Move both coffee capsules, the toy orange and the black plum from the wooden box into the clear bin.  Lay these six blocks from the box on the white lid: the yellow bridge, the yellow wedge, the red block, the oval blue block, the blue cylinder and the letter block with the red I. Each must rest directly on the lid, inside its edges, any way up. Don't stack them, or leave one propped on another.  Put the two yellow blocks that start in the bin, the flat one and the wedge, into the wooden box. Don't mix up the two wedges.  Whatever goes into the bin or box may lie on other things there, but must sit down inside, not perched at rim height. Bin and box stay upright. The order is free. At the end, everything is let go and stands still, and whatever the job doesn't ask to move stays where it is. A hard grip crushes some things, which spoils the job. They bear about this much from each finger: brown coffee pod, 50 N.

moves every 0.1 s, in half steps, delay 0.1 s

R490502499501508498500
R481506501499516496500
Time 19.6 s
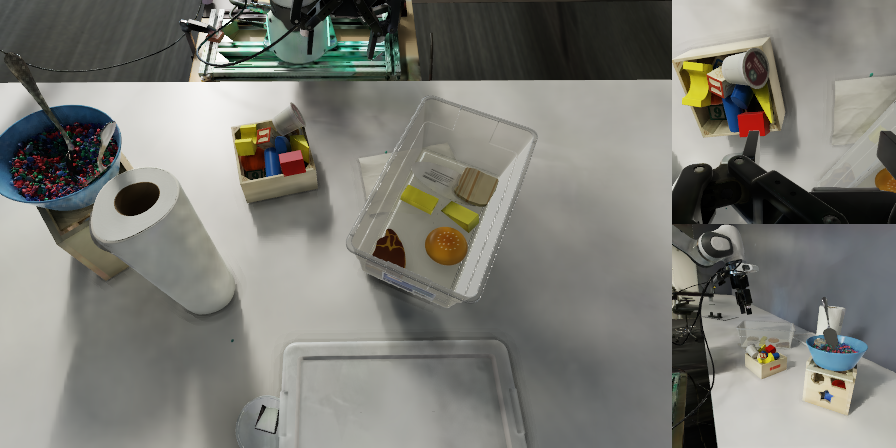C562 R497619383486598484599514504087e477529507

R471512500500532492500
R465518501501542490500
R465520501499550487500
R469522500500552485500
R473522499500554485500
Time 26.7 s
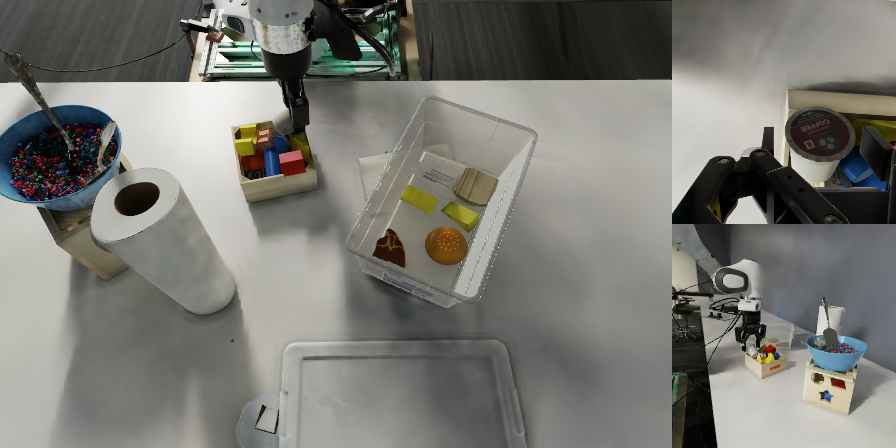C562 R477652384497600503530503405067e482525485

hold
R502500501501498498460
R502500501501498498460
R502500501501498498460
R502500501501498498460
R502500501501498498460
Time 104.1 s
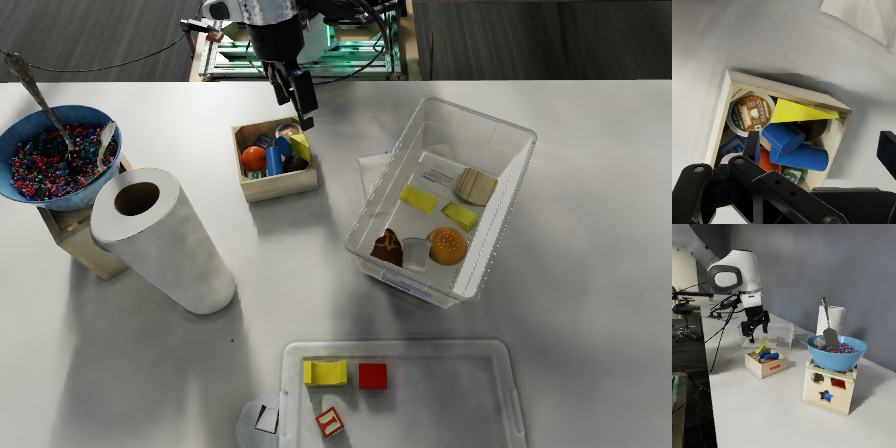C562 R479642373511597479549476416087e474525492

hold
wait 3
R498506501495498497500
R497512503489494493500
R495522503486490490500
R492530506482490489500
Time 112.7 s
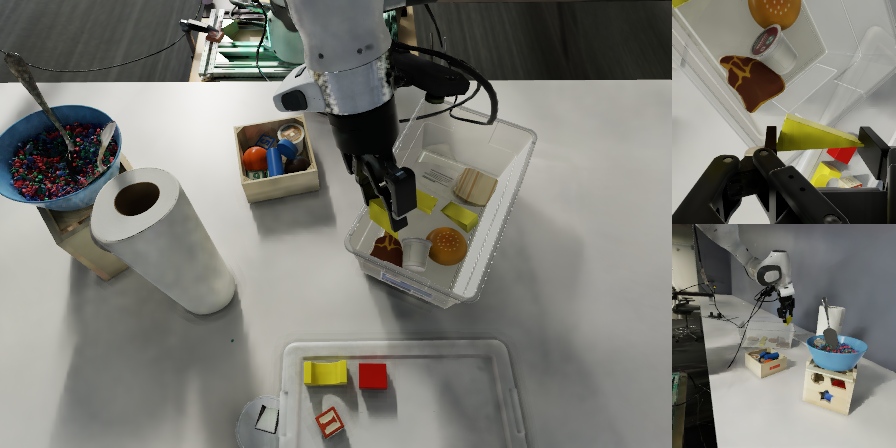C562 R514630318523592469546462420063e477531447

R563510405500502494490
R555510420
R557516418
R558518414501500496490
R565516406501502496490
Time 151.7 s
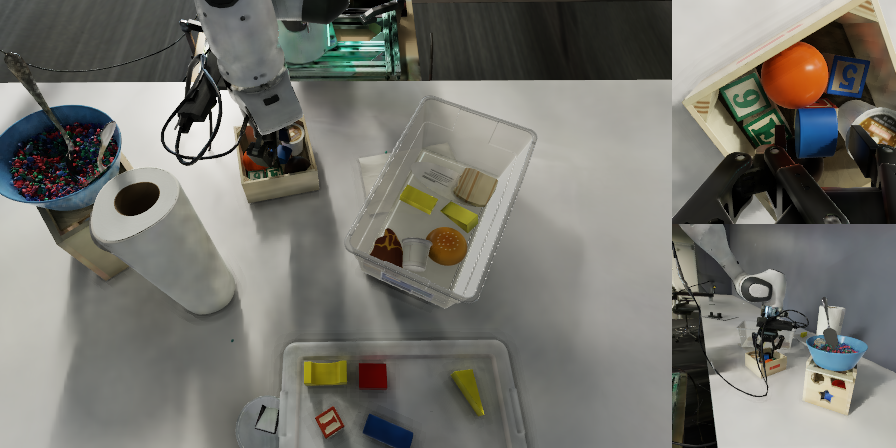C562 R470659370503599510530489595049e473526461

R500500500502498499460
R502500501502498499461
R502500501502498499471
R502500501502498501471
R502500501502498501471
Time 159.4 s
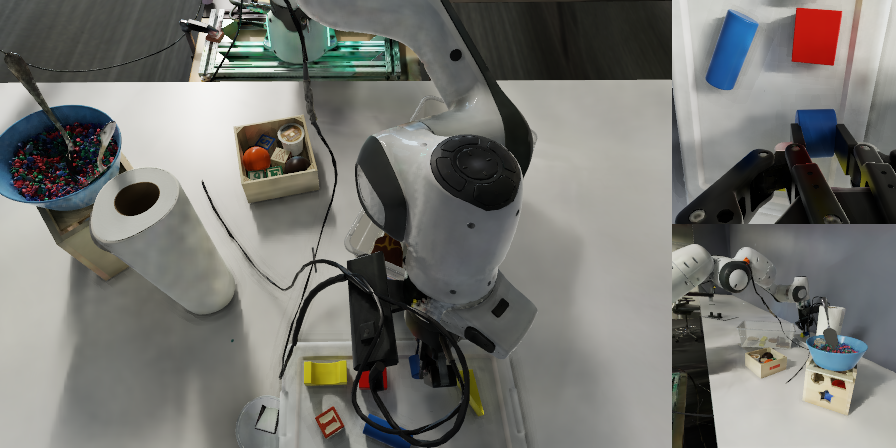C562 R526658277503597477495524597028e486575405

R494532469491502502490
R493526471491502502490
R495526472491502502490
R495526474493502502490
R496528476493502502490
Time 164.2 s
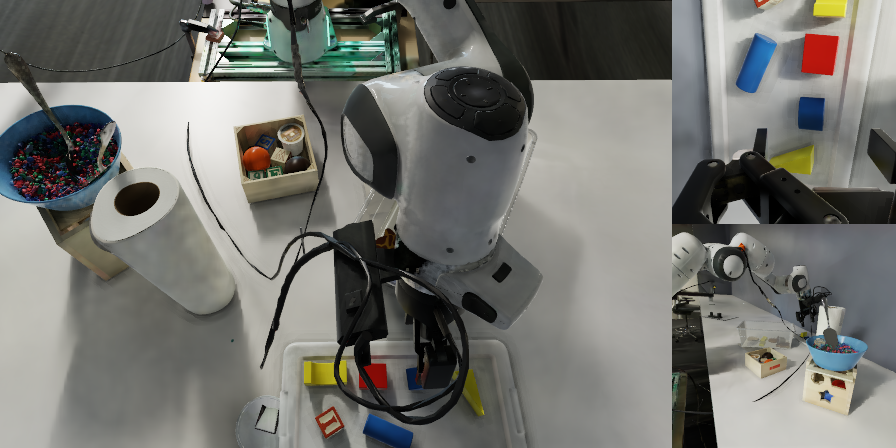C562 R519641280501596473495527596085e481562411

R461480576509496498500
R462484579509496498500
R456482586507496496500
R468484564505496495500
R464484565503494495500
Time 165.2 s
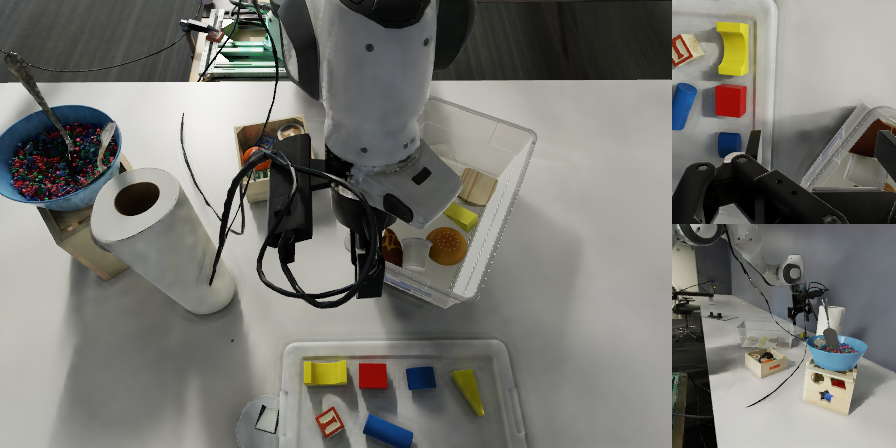C562 R503635304499598482494518598085e474542428

R457492575505494495500
R466490555502496494500
R466490557502496494500
R464492563502496494500
R458494571503494495500
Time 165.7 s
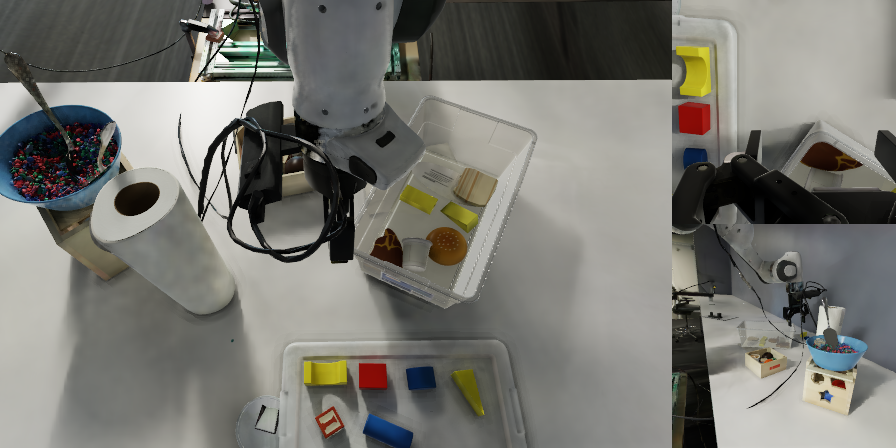C562 R495635317498599487493513599085e472535438

R469494552502496494500
R466494555502496494500
R464496557502496494500
R457498567503494495500
R469496547502496494500
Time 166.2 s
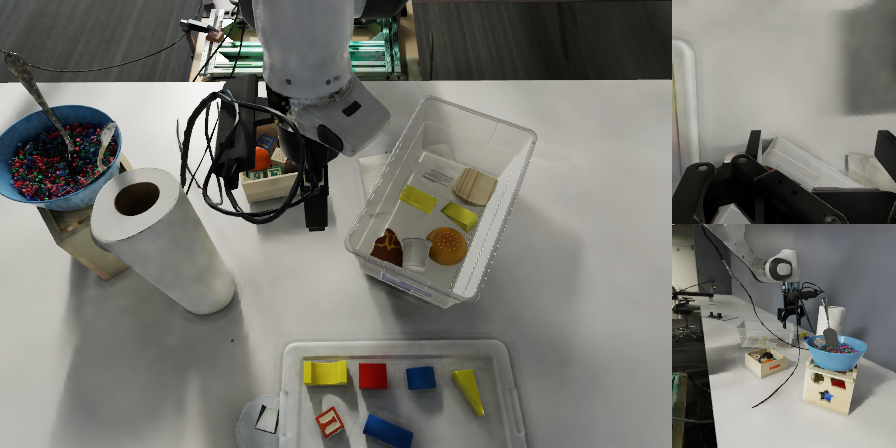C562 R487636330498600491491509599085e472530448

R466496551502496494500
R463498554502496494500
R456502565502496494500
R465498546500496494500
R464500550500496494500
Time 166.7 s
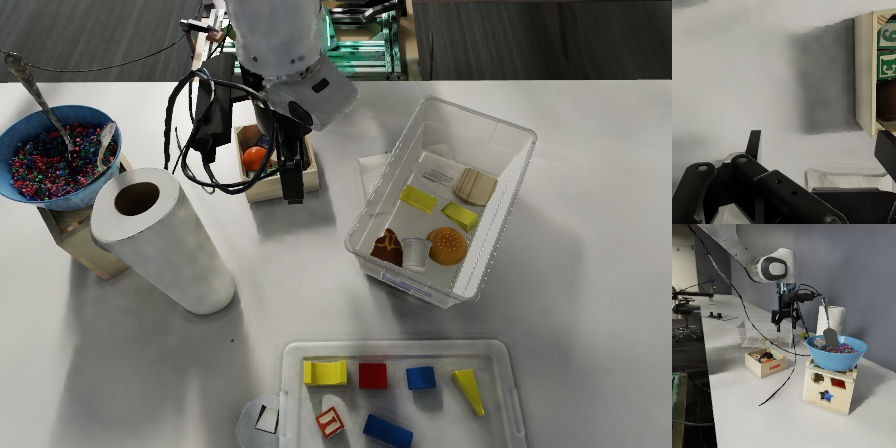C562 R479637341498600495490505599085e473527455

R463504552500496494500
R457508561500496494500
R468504541498498493500
R466508543497498495500
R465512546497496495500
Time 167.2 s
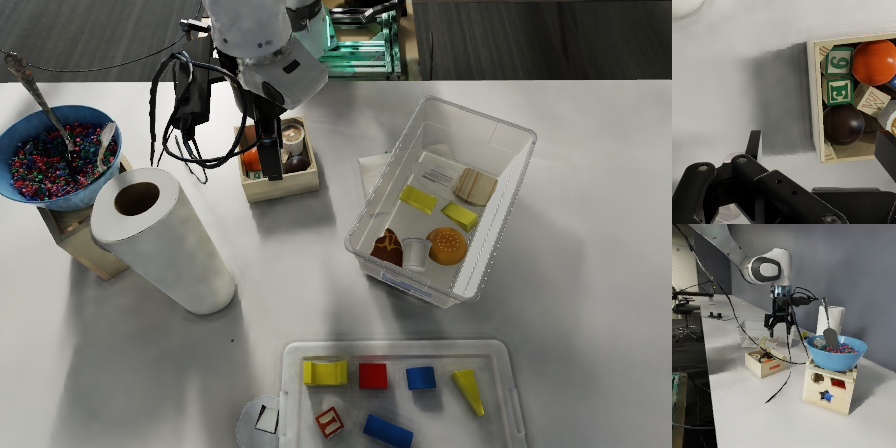C562 R471640353498600499490501599085e474525464

R459516553500496494500
R469512537498496493500
R471512531496498493500
R477512523495498495500
R480514521495498495500
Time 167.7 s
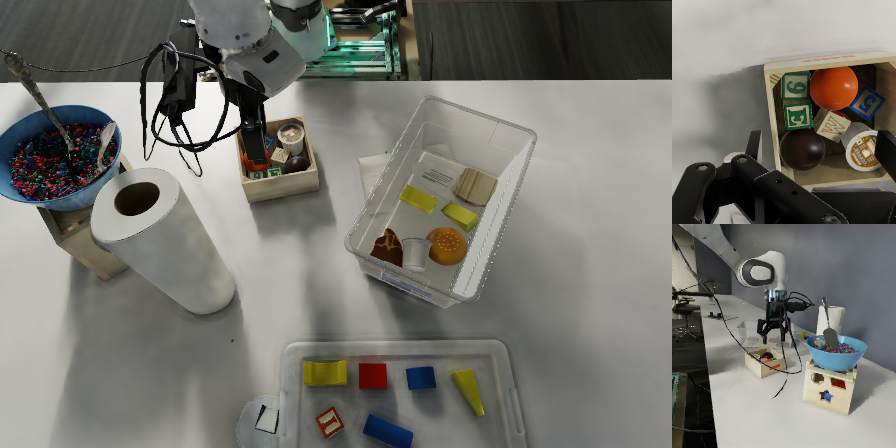C562 R464645364498600501489498599085e475525469

R481512516495498495500
R485508508495498495500
R487504503495498495500
R490502497493496494500
R491502495493496494500
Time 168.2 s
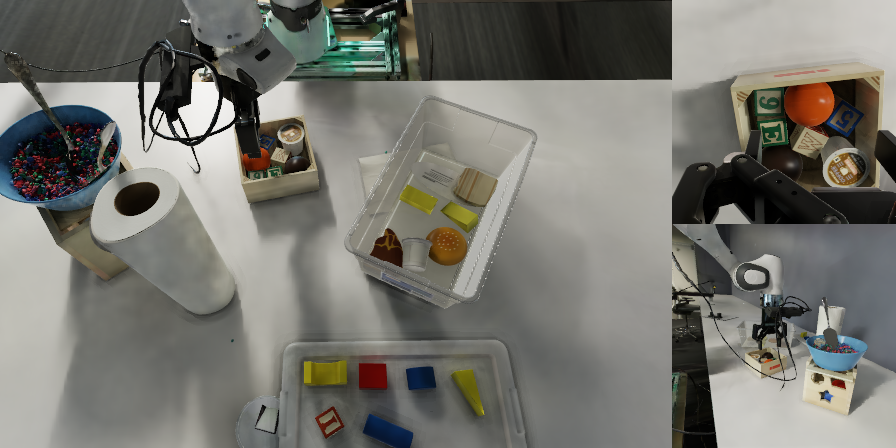C562 R461648369497600502489497599085e475524472

R491504494493498494500
R491504494493498494500
R494504492495498495500
R495498488496498493500
R498494485493498494500
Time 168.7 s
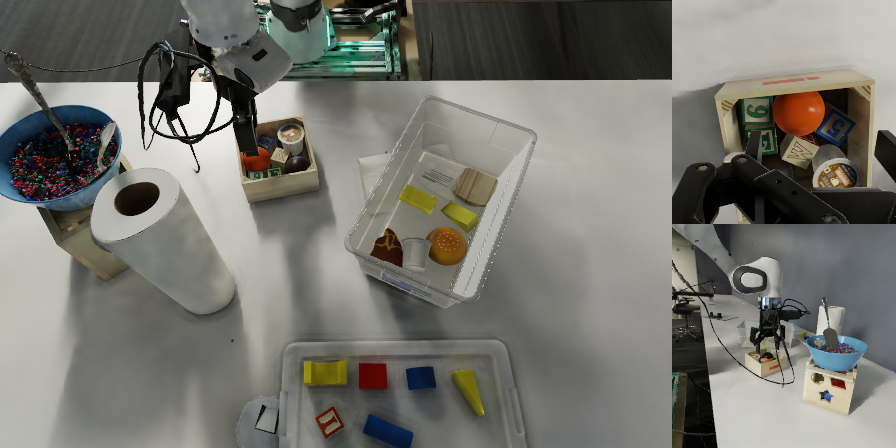C562 R459650372497600503488497599085e475524472

R499492481493498494500
R499492479493498494500
R501492480493498494500
R501492480493498494500
R500492484495500495500
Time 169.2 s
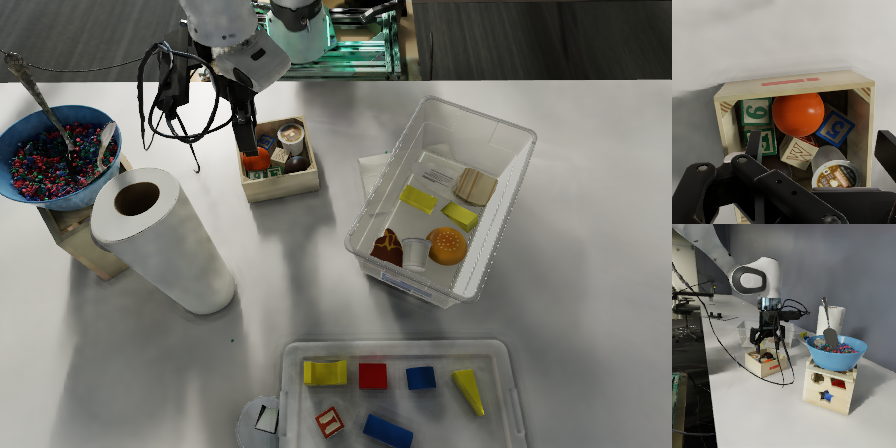C562 R459650371499600501488499599085e475524473

R499494487
R501496490
R502496492
R502498494
R503500497
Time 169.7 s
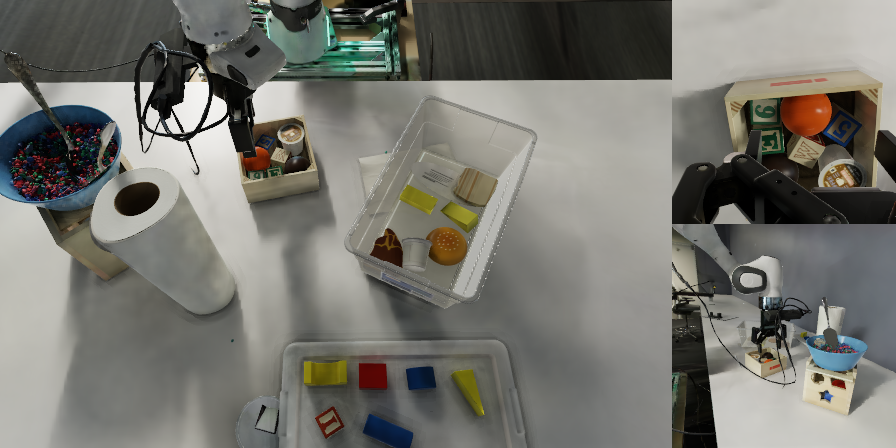C562 R459649370500600499488501599085e475524473

hold
hold
R502504501
R502504501
R502504501
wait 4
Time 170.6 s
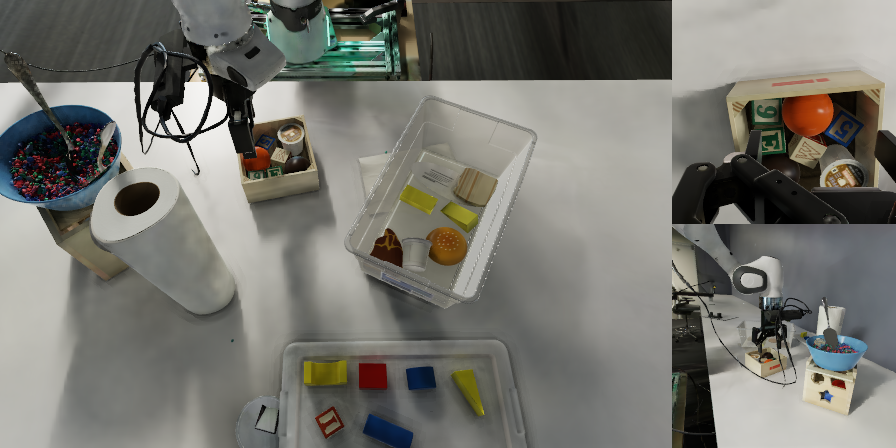C562 R459649369500600500488500599085e475524472

hold
hold
hold
R501518502502500501488
R501536502502500501488
R499534502502500501491
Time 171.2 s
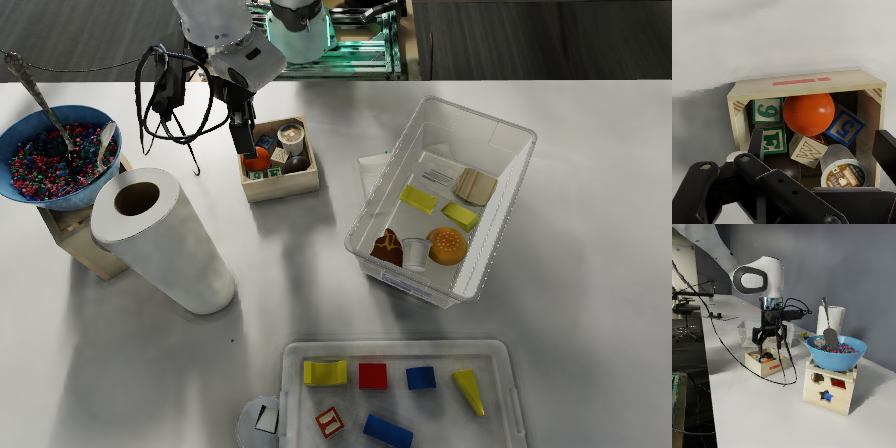C562 R459651370501600500488500599072e474524471

R498542499
R497542495
R495542495
R495538497495500503500
R494534498495500503500
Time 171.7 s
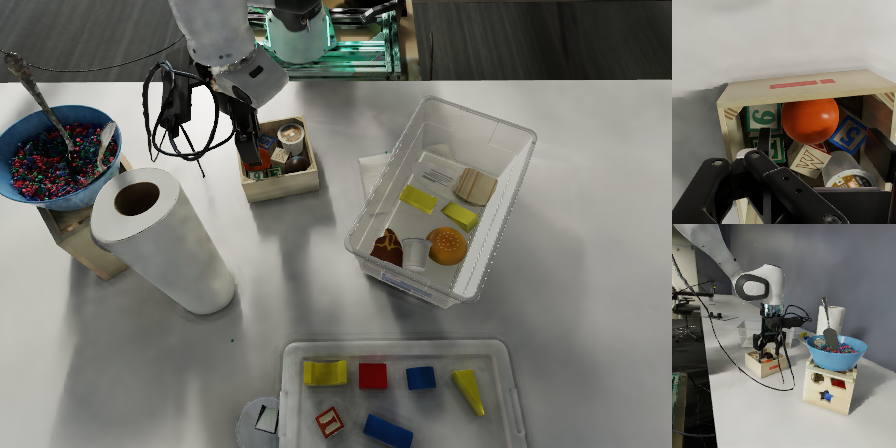C562 R460656370502600502488498599073e473525467

R494530498495500505500
R494524500495500505500
R494524500495500505500
R494524500495500505500
R493522502495500505500
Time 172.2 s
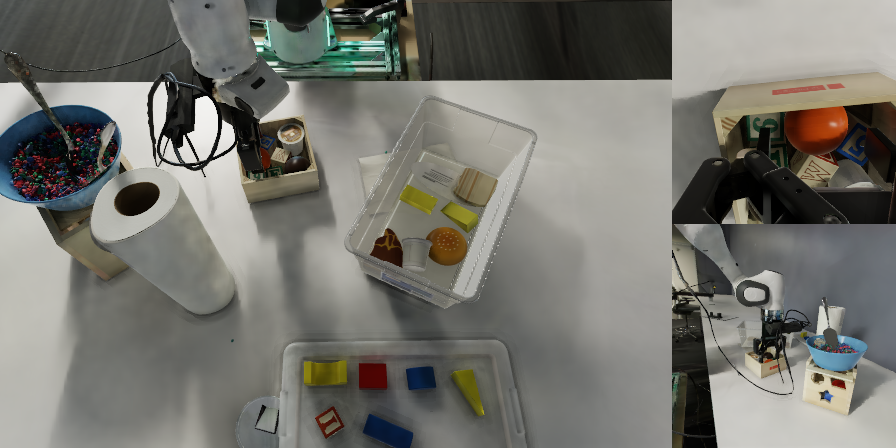C562 R460661369503600502488498599073e472525463

R493516502497500505500
R491510502497498505500
R492506500495498505500
R492504500495500505500
R492504500495500505500
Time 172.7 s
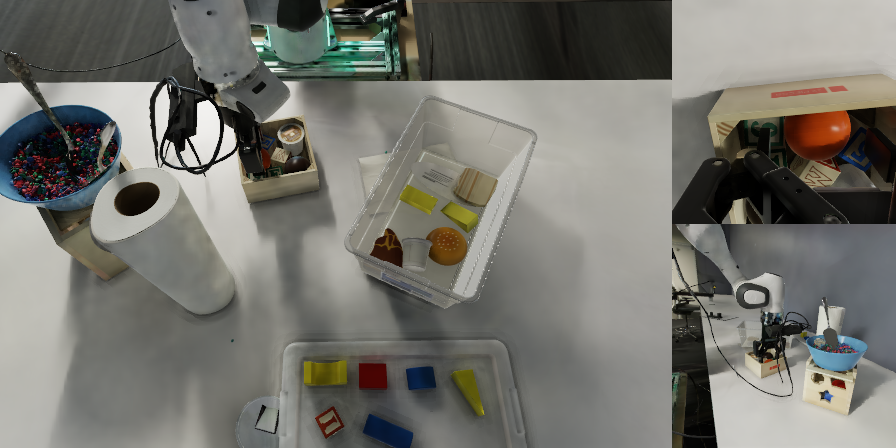C562 R460663369502600502487499599073e471526462

R493504502497500505500
R495504503
R497500503
hold
hold
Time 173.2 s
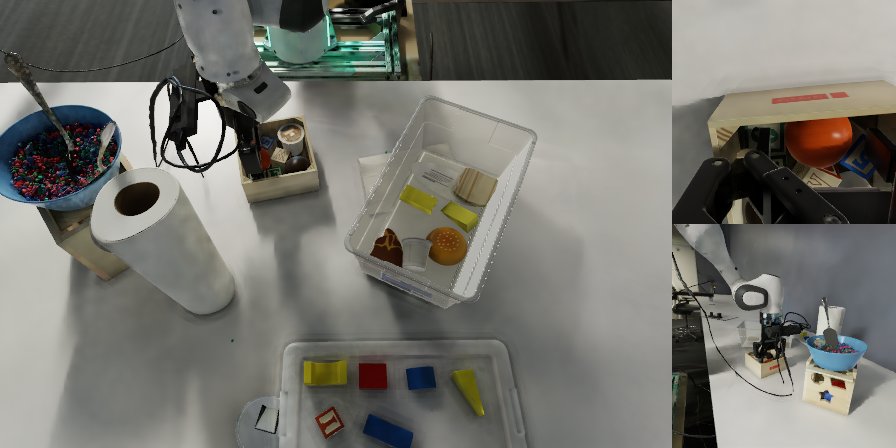C562 R459663369500600500487500599073e471526462

hold
hold
hold
hold
hold
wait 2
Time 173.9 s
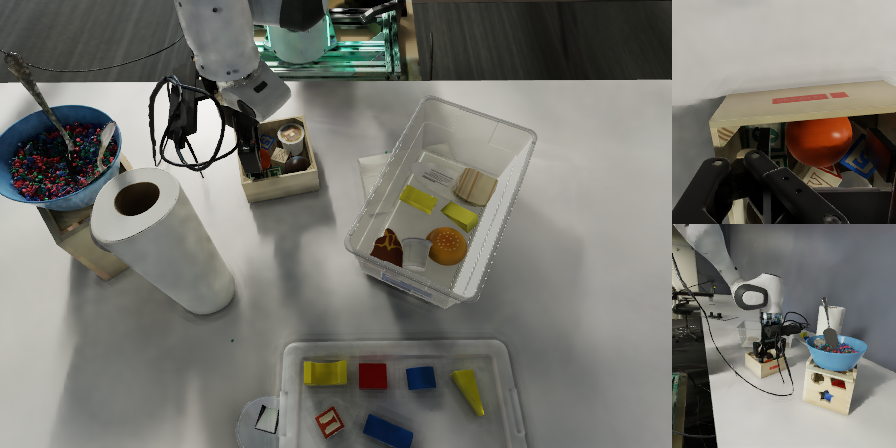C562 R459663369500600500488500599073e471526462

hold
hold
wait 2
R500500500500500500460
R500500500500500500460
R500500500500500500460
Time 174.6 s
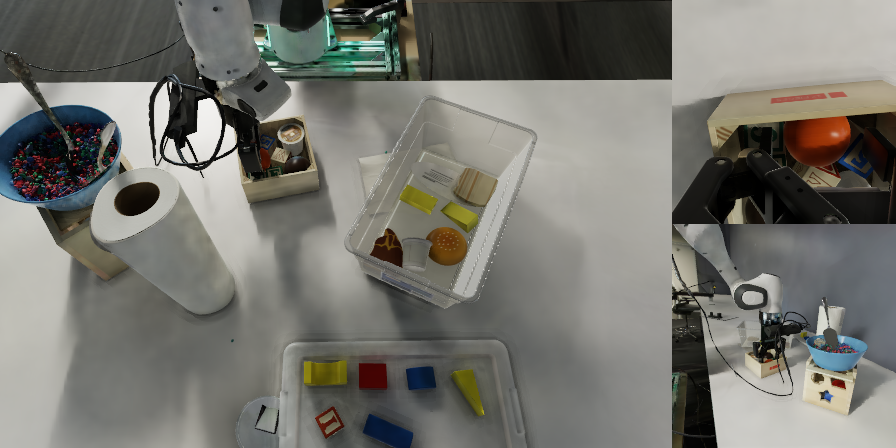C562 R459663370500600500487500599059e471526463

R500500500500500500460
R501506502502500499460
R501506502502500499460
R501506502502500499460
R501506502502500499460
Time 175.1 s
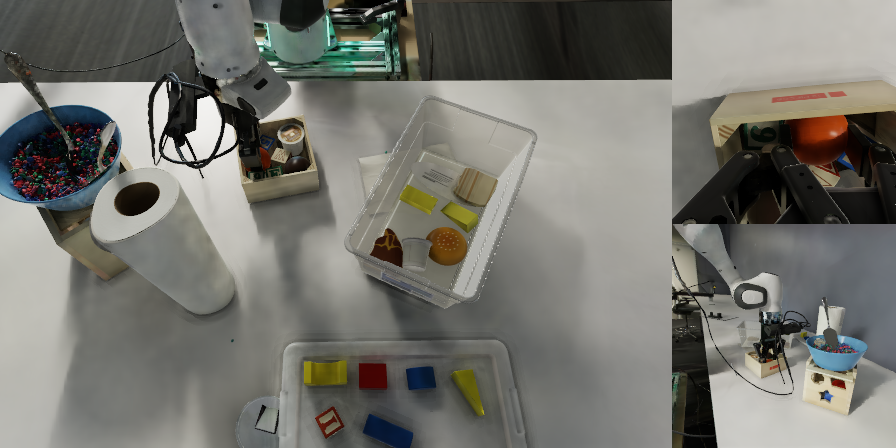C562 R459662369500600499487501599044e472525463

R501506502
R501506502
R501506502
R501506502
R502492501
R504478501
R506448502
R509420498
R510396494
R510384492
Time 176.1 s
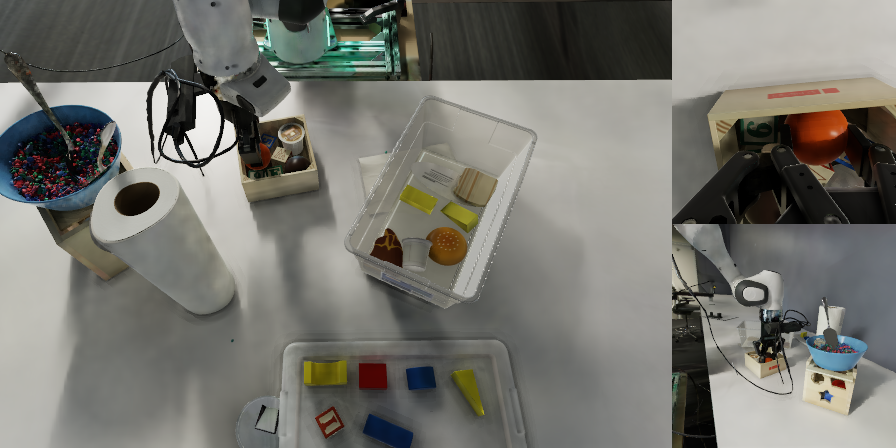C562 R459658371500600503488497599044e473525466

R510408492494500500490
R510436494494498498490
R510462494
R510476494
R508482492
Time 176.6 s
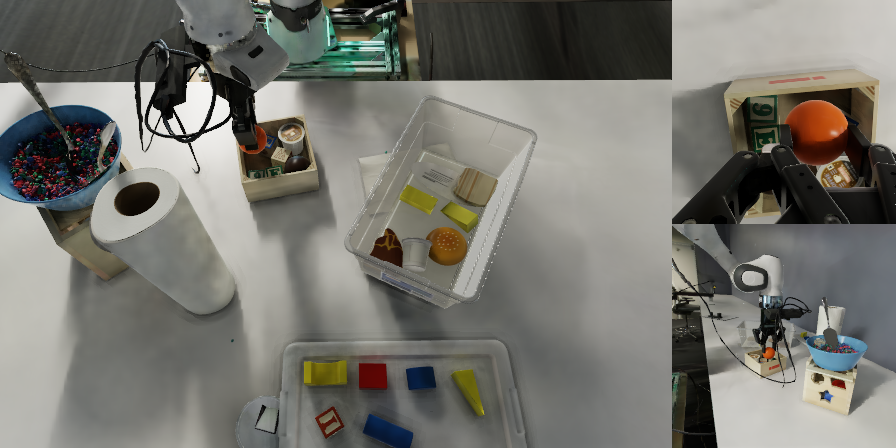C562 R459648371499600502488498599044e475524473

R508482492
R506482491
R503482495
R501488498
R498494499
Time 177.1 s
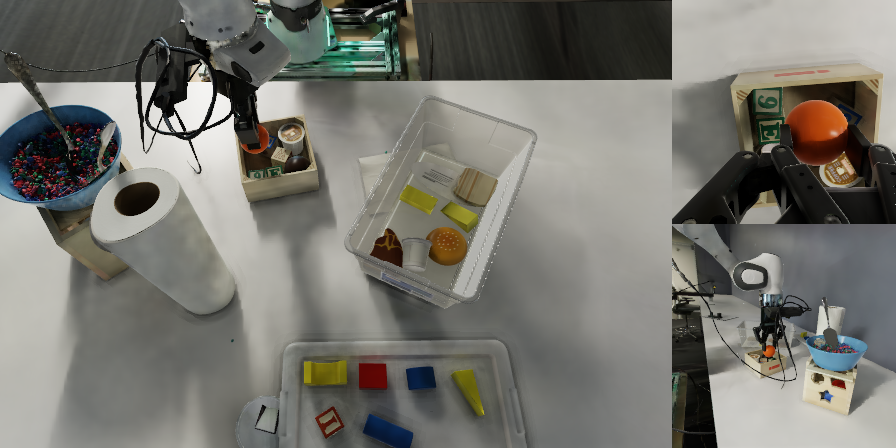C562 R461646369500600500487500599044e475524473

hold
hold
hold
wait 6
R525500499500506500490
R550496499502512501490
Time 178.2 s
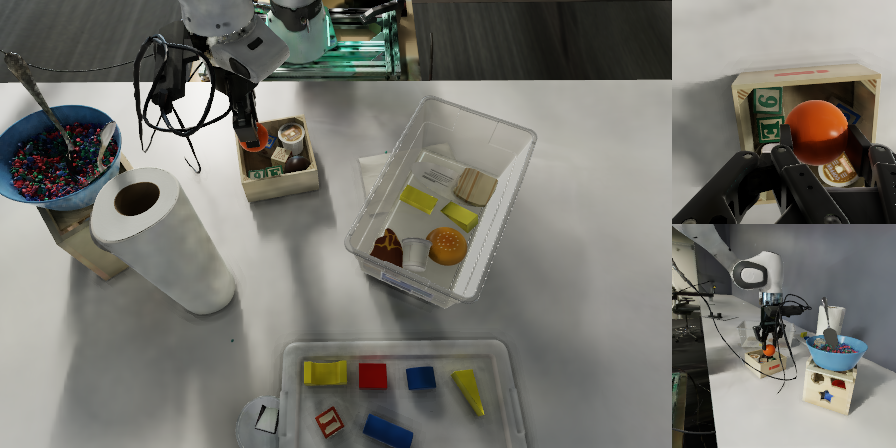C562 R461646370501600500487500599044e475524474

R577486498504520501490
R592478496504526501490
R599468496504530501490
R568472495501524502490
R565468497503528503490
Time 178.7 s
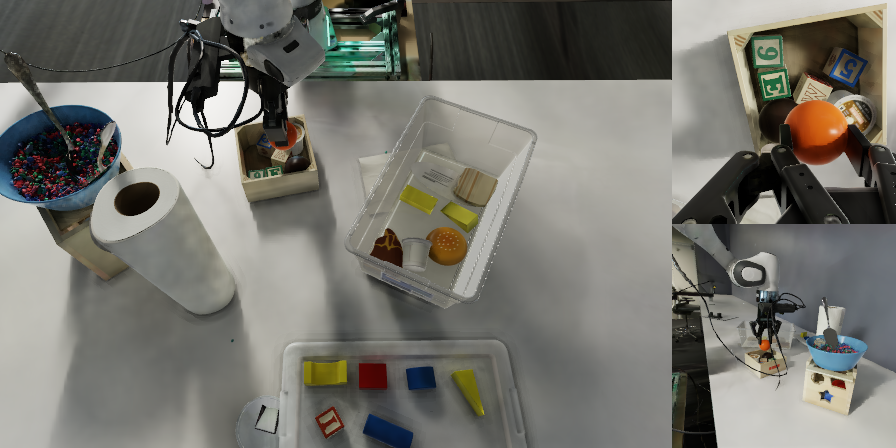C562 R476644369501600503499497600044e477524474

R567464497505534503490
R573462497505536503490
R584460496505540503490
R588462495505542503490
R574468495505538503490
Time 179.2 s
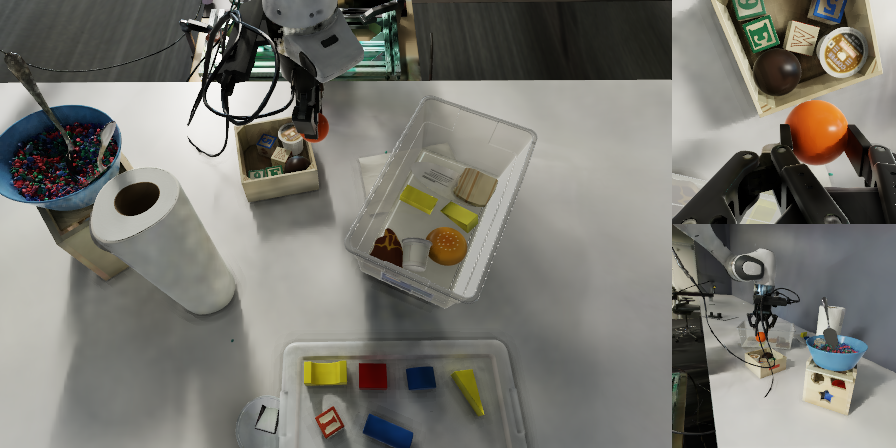C562 R490639369501600506519494598044e479524475

R576470494507540504490
R581470493509544505490
R569478492507538504490
R575480489507540504490
R580480488509544505490
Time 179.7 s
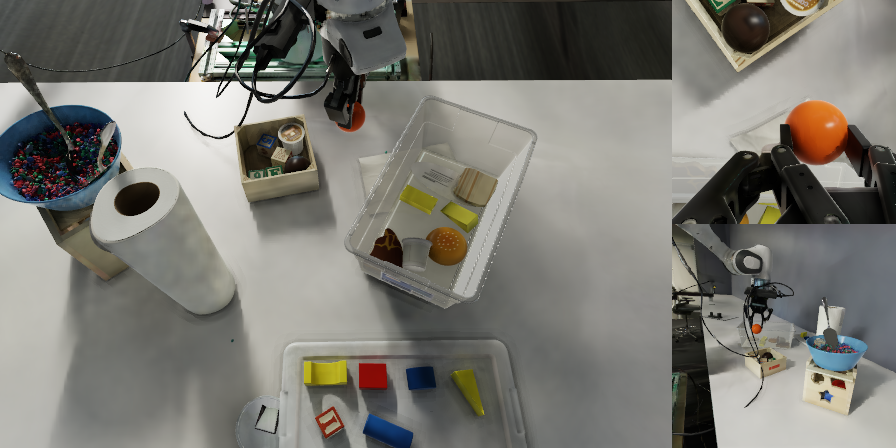C562 R504634370501600510540491591044e480525473

R569484490509538505490
R578486488509538506490
R584488488509542506490
R572492488507538506490
R578500488508538508490
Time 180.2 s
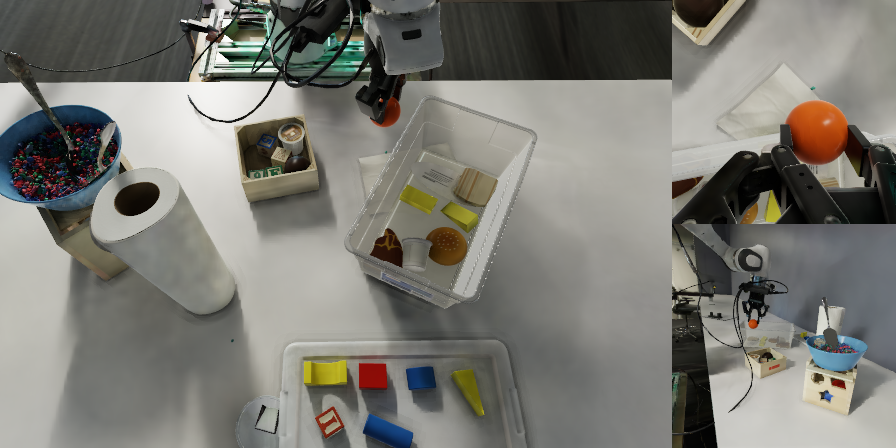C562 R519631369502599514560487579044e481525467

R580506488508540508490
R574510487508536508490
R572528486508536510490
R566544485507536512490
R564554484507536512490
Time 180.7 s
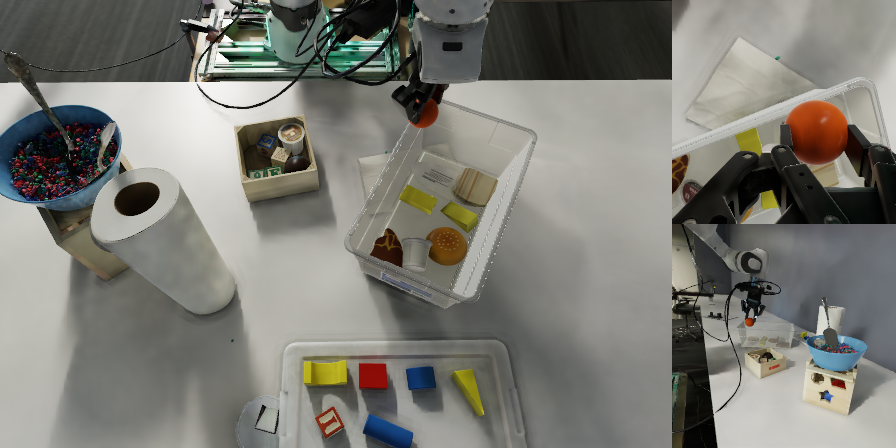C562 R533634370503598519576485564044e481527459

R552572483505532512490
R543584478504530509490
R533588476502528509490
R523584477498522506490
R515574477497516505490
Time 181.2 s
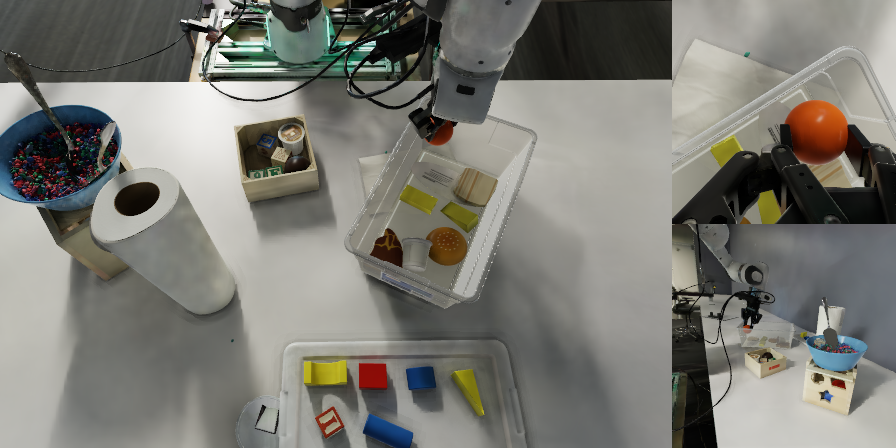C562 R540648371502597525586485549044e481531447

R508562477495512505490
R505540481495508505490
R503532482493506504490
R503526482493504504490
R503526482491504504490
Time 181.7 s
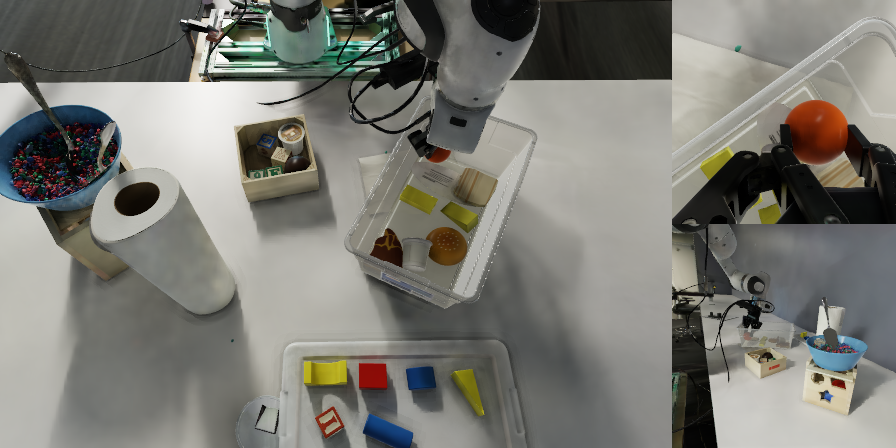C562 R541657370503596526588485545044e481534440

R502526484491504504490
R500520485493504504490
R499520487493502504490
R499520487493502504490
R500522485491502504490
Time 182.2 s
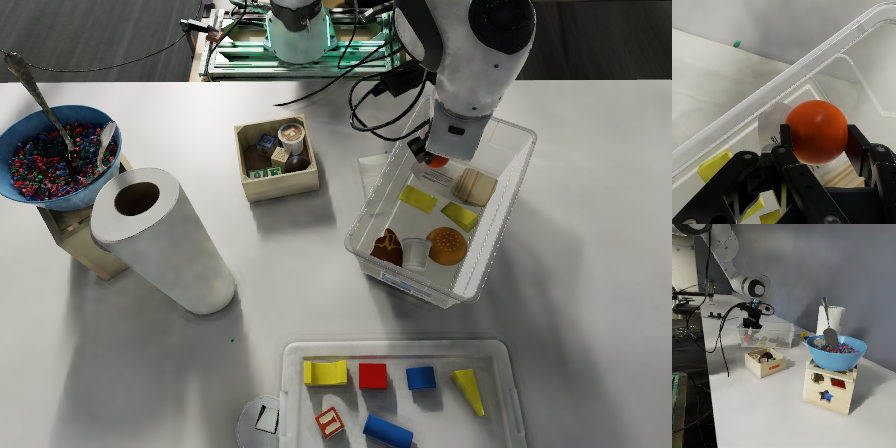C562 R541660369503596526588485545044e481535438

R499520487491502504490
R499516487491502504490
R499510489493504504490
R499506487493504504490
R499506487491502504490
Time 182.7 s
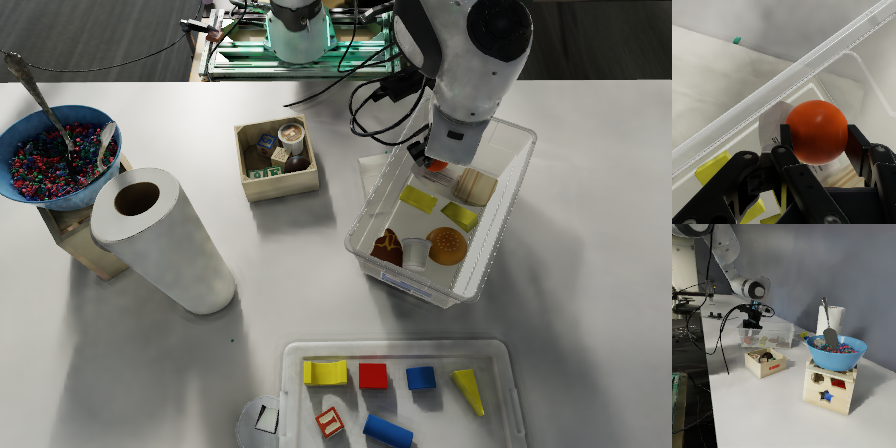C562 R541662369503596526588485545044e481536437

R499506487491502504519
R499504489493502504519
R497504495495502503519
R497504497498502501512
hold
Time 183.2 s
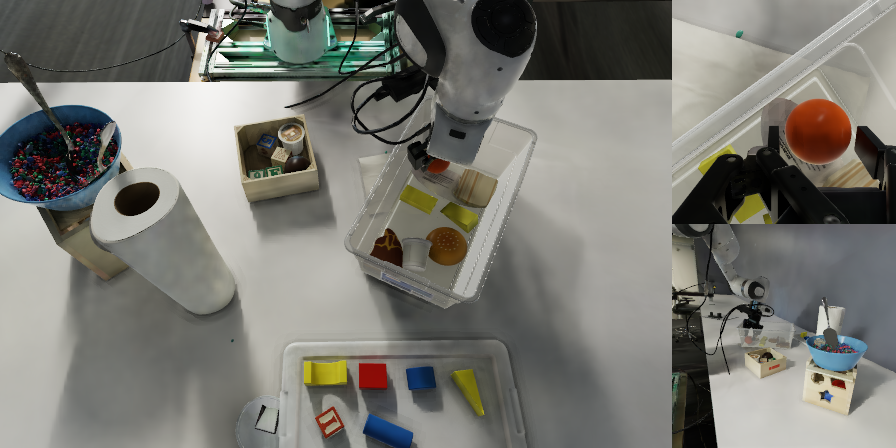C562 R541662368502597523589488545062e481536437

hold
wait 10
R499476496
R501456490
R498422491500504500500
R495394497502508501500
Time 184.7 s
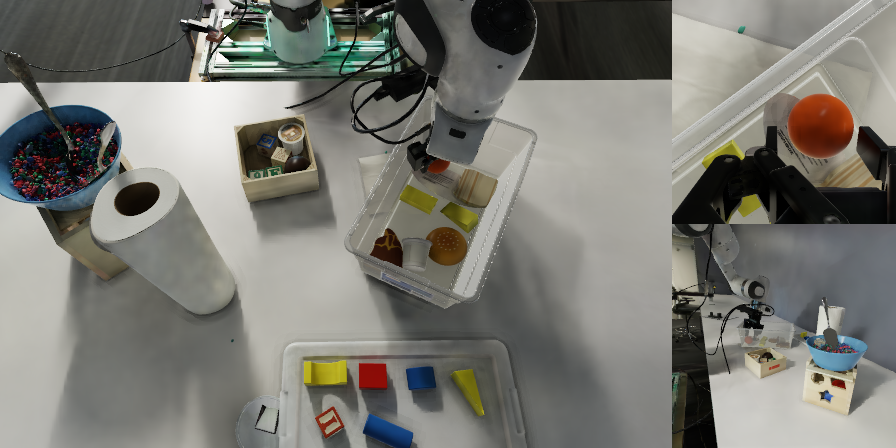C562 R541660366502598521589489544063e481535439

R479368507506520502506
R463352513508530502506
R433366519510540503505
R407386523510546501500
R394426525510546501500
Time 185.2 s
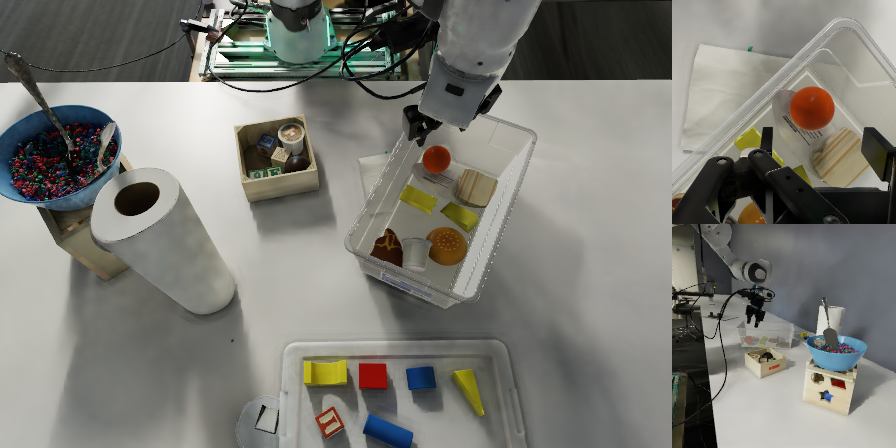C562 R534638365504597522596490528069e480530449

R391460529510546501500
R410486534510538501500
R416502535512538501500
R418508536513538499500
R429508533511534499500
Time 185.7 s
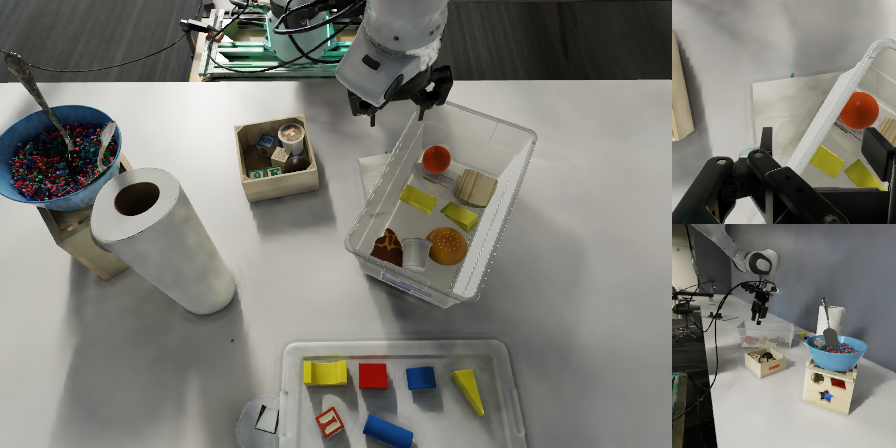C562 R516634367508597524600491502069e478527458

R426510530511536499500
R424514529510538501500
R434512528510534501500
R431518527511536499500
R427522524511538499500
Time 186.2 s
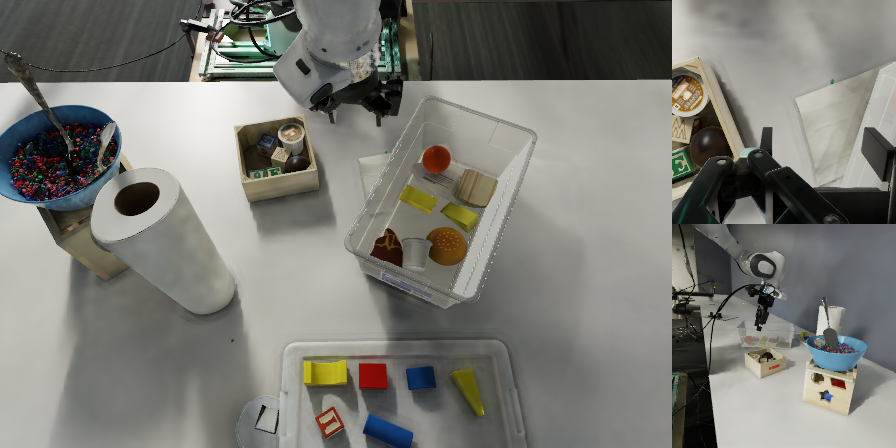C562 R502638369511596527598494481069e476526460

R432522523509536498500
R428524520509534498500
R426528519508534500500
R425530517506534500500
R447522513504526499500
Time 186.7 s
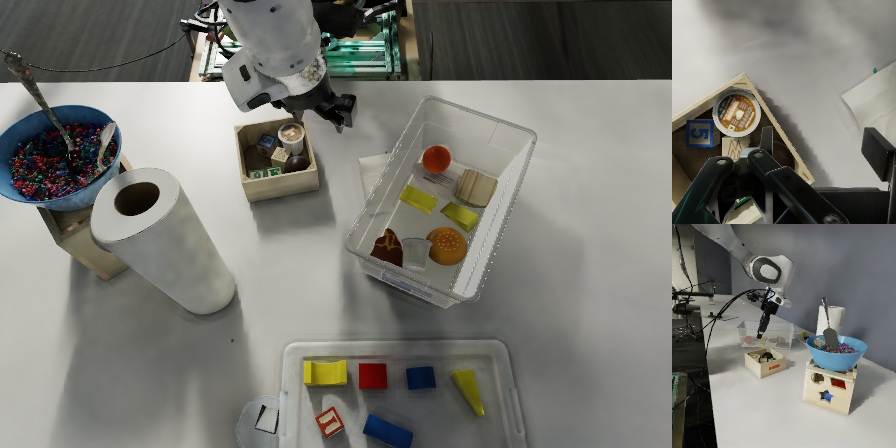C562 R486642372515594530592498461069e474526460

R452522510504522499500
R459518507504518499500
R459520506502516499500
R460520504502514499500
R466520503502512499500
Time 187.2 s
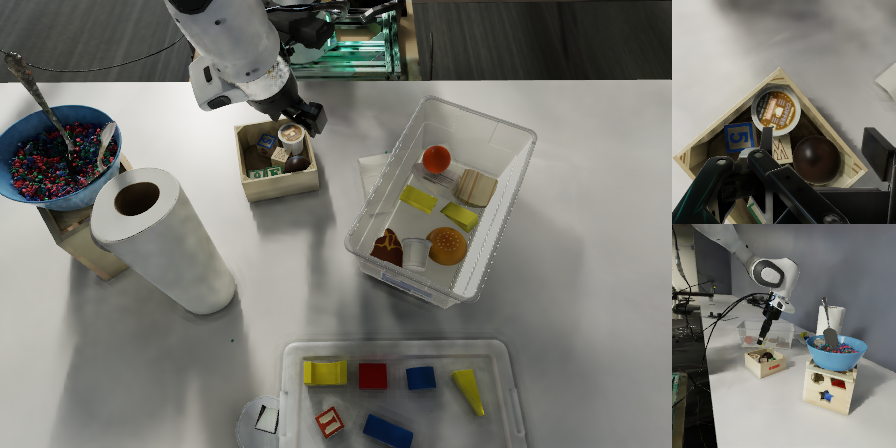C562 R477645374517594530587500451069e472526460

R472516503502510499500
R477514502502508499500
R479510503502506499500
R479510503502506499500
R477510502
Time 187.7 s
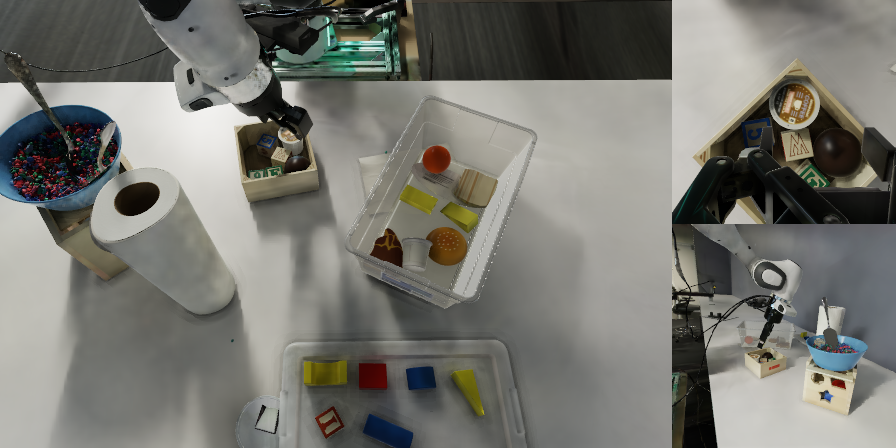C562 R473647374519593530585500447069e471526459

R477510502
R481510501
R487508501
R491508502
R494506500
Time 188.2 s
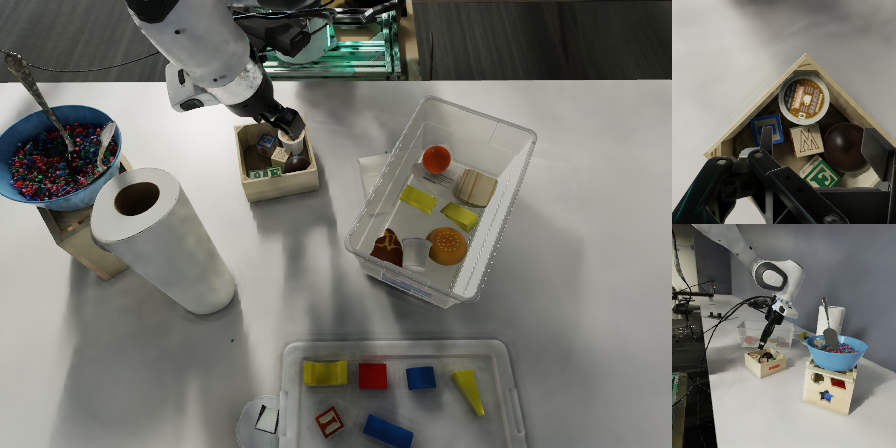C562 R471647374519593530584500445069e470526459

R494506500
R494506500
R496504499
hold
hold
hold
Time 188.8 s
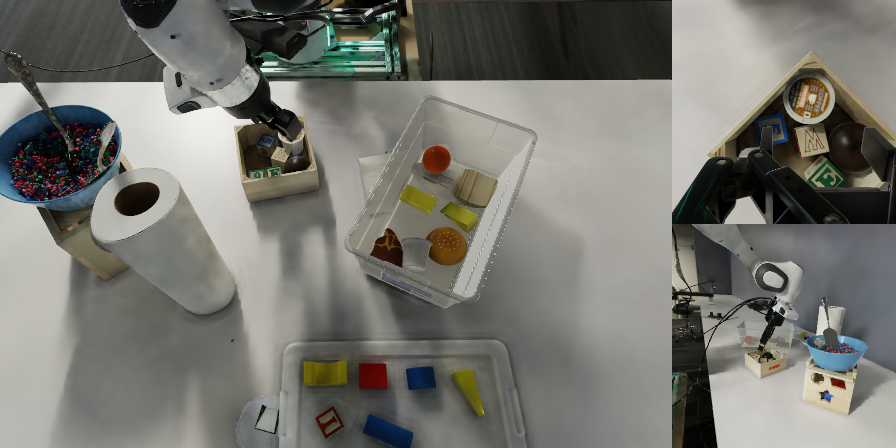C562 R470648375520593531584500445069e470527458

hold
hold
hold
hold
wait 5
R504518507502502499488
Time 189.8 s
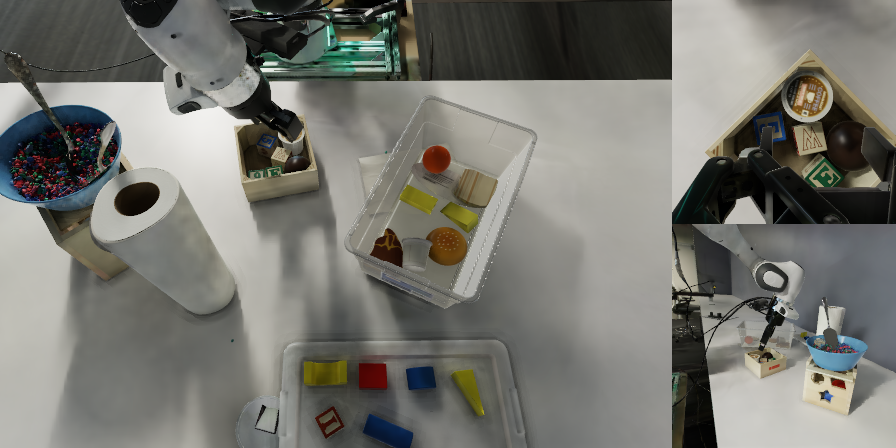C562 R470648374520593530584500446069e470527458

R508536515505502497488
R508534515505502497491
R510542515
R510542515
R512540516
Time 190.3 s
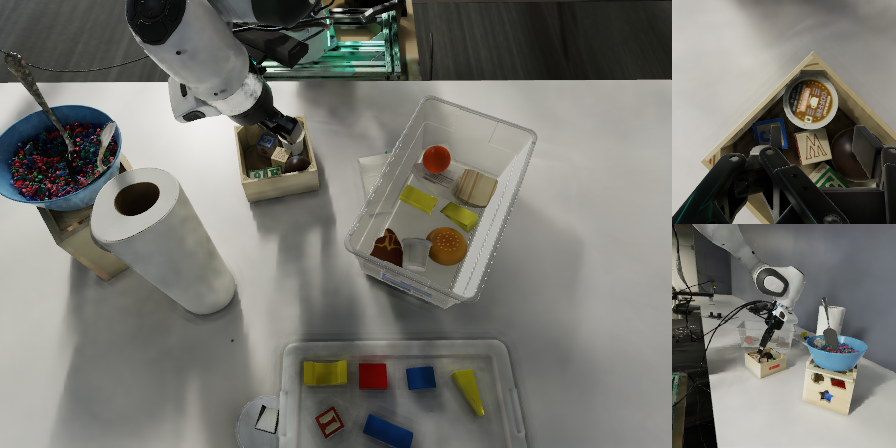C562 R471653376521592533584500446057e469527455

R512536518
R510530515
R511526513
R509522511
R511522511
